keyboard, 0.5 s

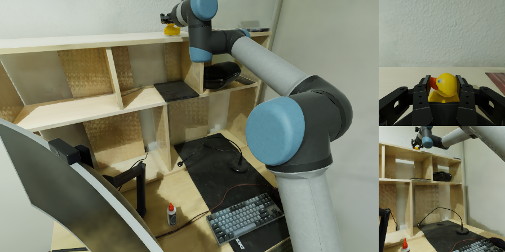R -81 36 878, -45 17 88, 89 0 45, 39. Camera 857, 0 54 84, 100 0 0

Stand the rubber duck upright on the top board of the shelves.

> d1 r1 s2 z30
